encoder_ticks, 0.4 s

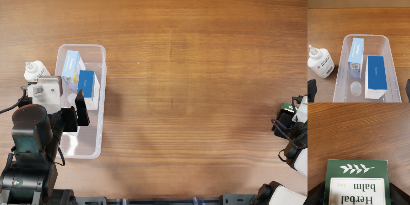R joints -29 78 11 19 -7 -9, 248 -372 19, 63 -22 -75, -34 -94 0, 63. L joints -4 32 28 -26 -3 -1, 257 241 206, 87 0 -50, -1 -100 -1, 95. Camera 6 38 904, 31 -2 -95, -2 -100 1
1714,2936,2172,2260,1966,1951,63,1998,2415,2368,1756,2015,2032,95

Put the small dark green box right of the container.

1708,2846,2219,2159,1944,1928,58,1998,2415,2368,1756,2015,2032,96
